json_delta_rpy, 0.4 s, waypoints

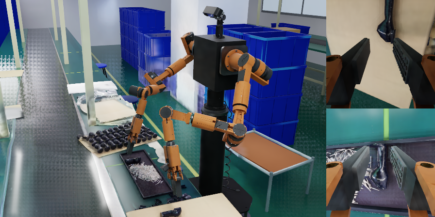R 564 84 73, 35 18 -92, -2 -98 -20, 29. L 501 626 140, 0 41 -91, 0 -91 -41, 32. Camera 940 1679 915, -32 -88 -34, -94 34 0

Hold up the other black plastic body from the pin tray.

{"right": {"position": {"x": 0.6, "y": 4.3, "z": -20.2}, "rotation": {"roll": 0.1, "pitch": -0.1, "yaw": -0.1}, "grip": 0.42}, "left": {"position": {"x": -2.5, "y": 4.0, "z": -1.7}, "rotation": {"roll": -0.4, "pitch": 0.6, "yaw": -0.2}}}
